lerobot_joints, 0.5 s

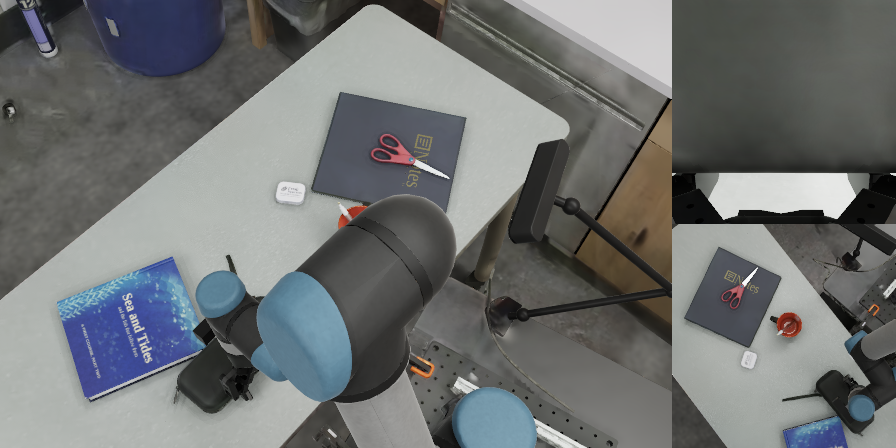R joints -193 -66 134 -146 -91 -5, 386 41 21, -21 3 -98, -15 -99 0, 80. Camera 51 342 1304, 26 -43 -86, -85 -52 0
{"j1.pos": -193.4, "j2.pos": -66.0, "j3.pos": 133.9, "j4.pos": -145.7, "j5.pos": -91.0, "j6.pos": -4.6, "grip.pos": 94}

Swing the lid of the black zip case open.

{"j1.pos": -193.4, "j2.pos": -68.3, "j3.pos": 132.4, "j4.pos": -142.0, "j5.pos": -90.9, "j6.pos": -4.5, "grip.pos": 95}
